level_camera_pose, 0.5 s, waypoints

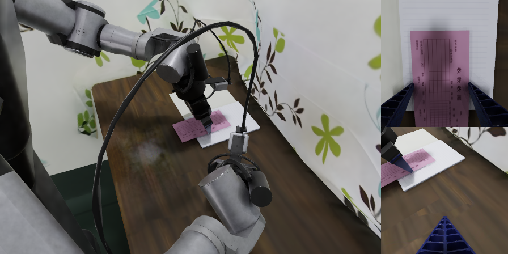R 120 638 472, 16 57 80, 98 0 -19, 0. L 43 679 676, 31 94 13, 40 -1 -91, 84. Camera 702, 0 72 69, 100 0 0
R530659368516557580598500481000 L511670419531594513540499409084

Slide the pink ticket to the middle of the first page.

R530659368515558580598500482000 L521669422531594515541500409080
